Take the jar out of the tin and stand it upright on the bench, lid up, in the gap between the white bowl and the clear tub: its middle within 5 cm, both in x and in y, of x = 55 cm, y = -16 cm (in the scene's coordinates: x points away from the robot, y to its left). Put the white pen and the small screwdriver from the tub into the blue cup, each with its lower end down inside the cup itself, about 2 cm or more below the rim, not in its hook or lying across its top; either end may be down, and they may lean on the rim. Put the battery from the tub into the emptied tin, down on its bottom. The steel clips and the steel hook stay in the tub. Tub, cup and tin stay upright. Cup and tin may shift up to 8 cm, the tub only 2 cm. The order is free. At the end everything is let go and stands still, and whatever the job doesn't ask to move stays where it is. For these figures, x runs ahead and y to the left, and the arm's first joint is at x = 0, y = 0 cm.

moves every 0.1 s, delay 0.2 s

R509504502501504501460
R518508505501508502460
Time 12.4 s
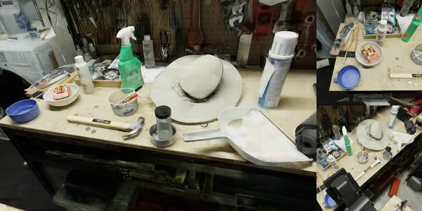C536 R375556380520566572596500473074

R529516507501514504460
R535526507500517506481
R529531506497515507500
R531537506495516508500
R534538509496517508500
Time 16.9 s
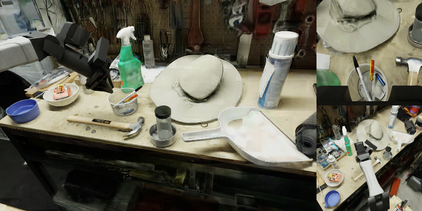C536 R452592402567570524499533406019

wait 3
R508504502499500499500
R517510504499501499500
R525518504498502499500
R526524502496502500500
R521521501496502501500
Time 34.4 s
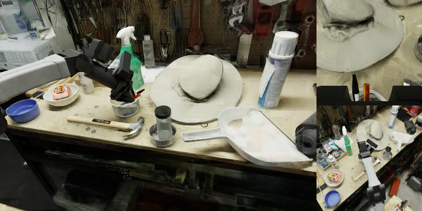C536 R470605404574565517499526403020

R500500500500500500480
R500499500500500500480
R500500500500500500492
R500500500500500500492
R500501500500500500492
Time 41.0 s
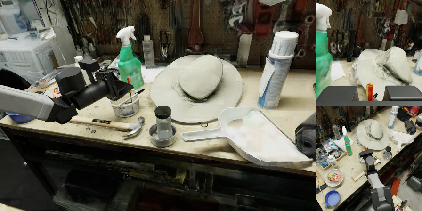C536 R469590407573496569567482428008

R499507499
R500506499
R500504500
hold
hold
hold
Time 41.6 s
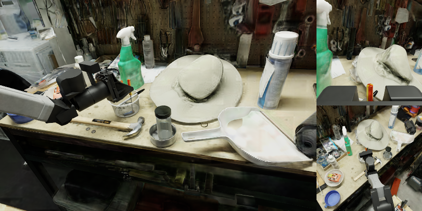C536 R469592406573498569567481428008

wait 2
R499500501502500502492
R499500502504500505492
R498500503507499507492
R498499505509499508492
R498499505509499509492
R498499505509499509492
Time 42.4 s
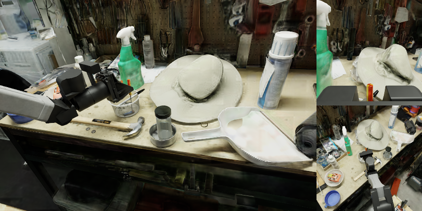C536 R469592407573498569568485428008

R499498504507500507492
R500497503505500505492
R501497503503500503492
R501496503502500502492
R501496503
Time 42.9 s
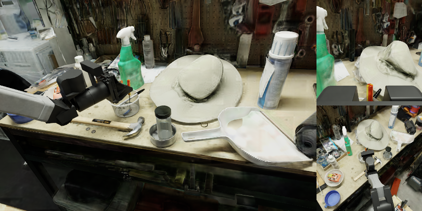C536 R468593407573498569569494427008

R501496503
R501496503
R500496502
R500496502
R501496501
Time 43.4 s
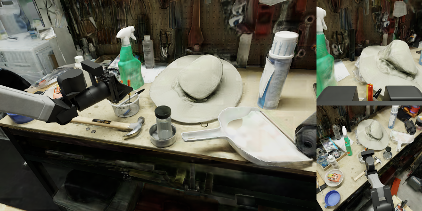C536 R468593408573499569568496427008

R501496501
R501496501
R501496500
R501497500
R500498500
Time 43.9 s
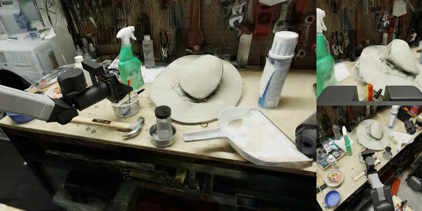C536 R468593408573499569569498427008

R500498500
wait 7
R498486498502500498492
R497473497504500496492
R494453494506500493492
R490433491508500491492
R481438480505500489492
R472451470502501488492
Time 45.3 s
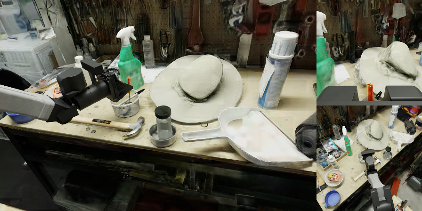C536 R468588408573496568568497427008

R475476473499501492492
R486512484494501499492
R494531492493500503492
R495532494493500504492
R497532497494500505492
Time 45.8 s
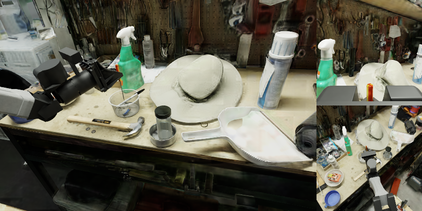C536 R463576402572486568567491427008

R498534498494500505492
R498538499494500506492
R498537499494500506492
R498533498495500505492
R498529497495500505492
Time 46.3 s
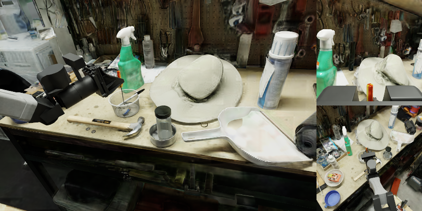C536 R463581402572489568567490427008

R497528497496500505492
R497528497496500505492
R497529497495500505492
R496527497496500505492
R496523497496500504492
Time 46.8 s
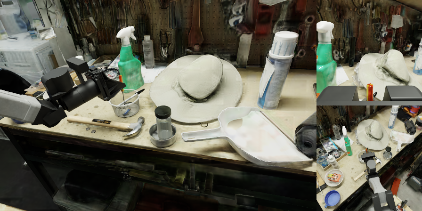C536 R463585402573492568568490427008

R496521496497500504492
R496521496497500504492
R496521496497500504492
R496520496497500504492
R497517497497500503492
R498510498
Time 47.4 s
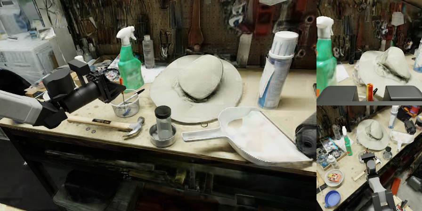C536 R463588402573494568568490427008

R499505499
R499502500
hold
hold
R499501500501500501492
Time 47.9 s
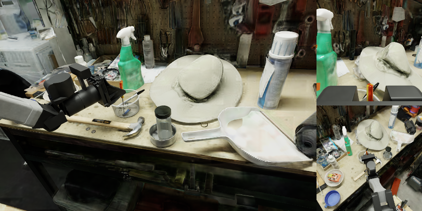C536 R463592401573497569568490427008

R499500500502500502492
R500500502503500503492
R501498504505499504492
R504497508505499504492
R508496512506499504492
R508495511505500503492
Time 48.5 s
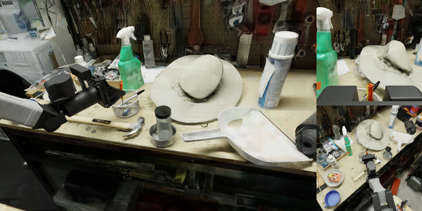C536 R462593401573498569568493427008

R509495512505500503492
R509494512505499503492
R510494512505499503492
R507494510505500502492
R507493510505500502492
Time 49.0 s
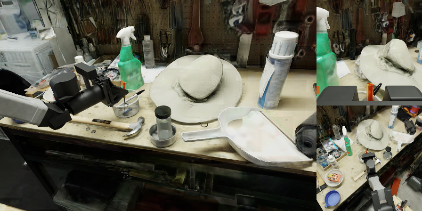C536 R465593405573499568568497427008

R508493510505500502492
R509492511505499502492
R508492510505499501492
R506492508504499501492
R504491506504500501492
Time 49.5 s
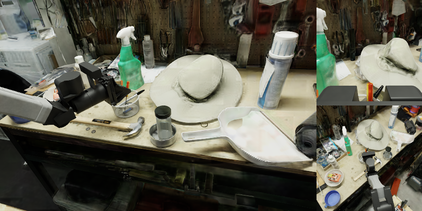C536 R467594407573499568568500427008

R504491506503500500492
R504491506503500500492
R504491505503500500492
R503491504503500500492
R502491502
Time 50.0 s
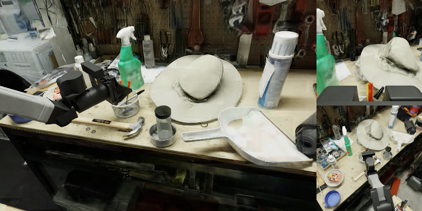C536 R467594408573499568568501427008

R501492501
R500494501
R500496500
R500496500
R500496500
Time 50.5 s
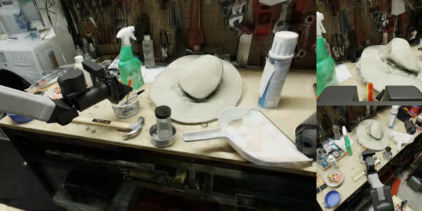C536 R468593408573498568568503427008

R500497500
R500497500
R500497500
R500498500
R500498500
R500498499
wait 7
R499488499502500498492
R498478498503500497492
R495462496505500495492
R493446494507500493492
R489427490509500490492
R486418487510500489492
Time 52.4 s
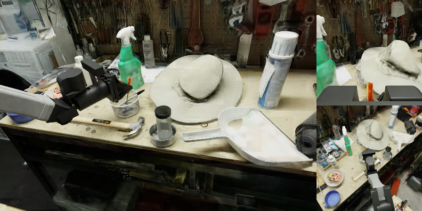C536 R468588408573495568569503427008

R471429488509500494492
R458445490506501499492
R450476494502502506492
R448501500500501511492
R452518501498502515492
